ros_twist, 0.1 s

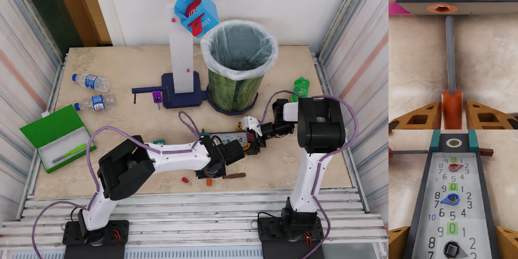R 317 -176 22, -3 86 -51, 100 4 0, 68. L 198 -56 23, 24 0 -97, 5 -100 1, 16. Camera -168 -5 967, 49 0 -87, -2 -100 -1

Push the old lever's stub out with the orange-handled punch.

right_twist: {linear: {x: 0.000, y: 0.004, z: 0.000}, angular: {x: 0.00, y: 0.00, z: 0.00}}
right_gripper: {position: 0.027}
left_twist: {linear: {x: -0.010, y: 0.191, z: 0.141}, angular: {x: 0.01, y: 0.03, z: 0.63}}
left_gripper: {position: 0.001}
